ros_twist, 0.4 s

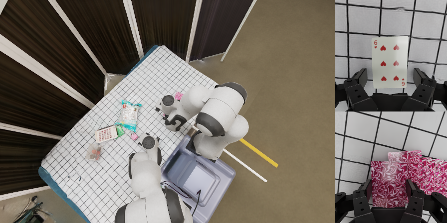R 326 -292 31, 0 -3 -100, 8 -100 3, 52. L 291 -31 18, 0 0 -100, -8 -100 0, 71. Camera 161 -18 1190, 15 -24 -96, -85 -53 0

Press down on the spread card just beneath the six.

right_twist: {linear: {x: -0.001, y: -0.005, z: -0.022}, angular: {x: 0.00, y: 0.00, z: 0.00}}
right_gripper: {position: 0.045}
left_twist: {linear: {x: 0.000, y: 0.000, z: 0.000}, angular: {x: 0.00, y: 0.00, z: 0.00}}
left_gripper: {position: 0.071}
